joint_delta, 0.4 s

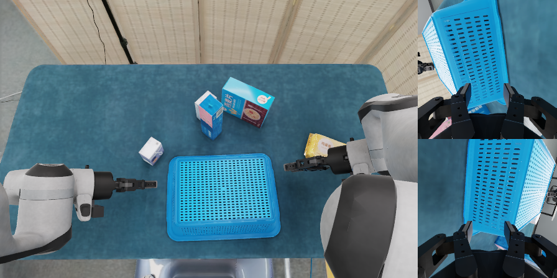R joints 24 25 -51 -136 64 99 54, 413 -282 99, 2 79 -62, -15 61 78, 47. L joints -2 10 13 -154 -78 120 -139, 371 152 85, 13 -82 -55, 17 57 -81, 47. Camera 209 -27 830, 38 0 -92, -1 -100 0

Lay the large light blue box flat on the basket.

R561436483535449569546538 L494437502480539546558538
